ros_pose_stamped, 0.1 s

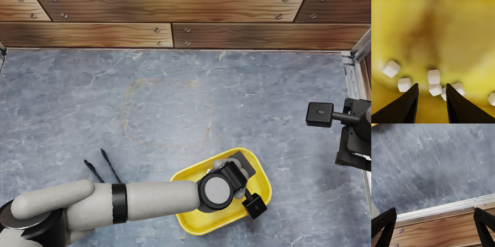R 423 -333 207, -1 0 -100, 96 -27 -1, 89. L 368 -100 44, 9 6 -99, -61 80 -1, 31. Camera 254 -24 777, 33 4 -94, 4 -100 -3
right_pose: {position: {x: 0.4226, y: -0.3329, z: 0.2069}, orientation: {x: -0.798, y: -0.603, z: 0.005, w: 0.002}}
right_gripper: {position: 0.0893}
left_pose: {position: {x: 0.3683, y: -0.1002, z: 0.0443}, orientation: {x: -0.319, y: 0.946, z: 0.012, w: 0.051}}
left_gripper: {position: 0.0315}

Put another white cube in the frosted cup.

right_pose: {position: {x: 0.4227, y: -0.3329, z: 0.2069}, orientation: {x: -0.798, y: -0.603, z: 0.005, w: 0.002}}
left_pose: {position: {x: 0.3673, y: -0.0988, z: 0.0332}, orientation: {x: -0.347, y: 0.937, z: 0.015, w: 0.047}}
left_gripper: {position: 0.0333}
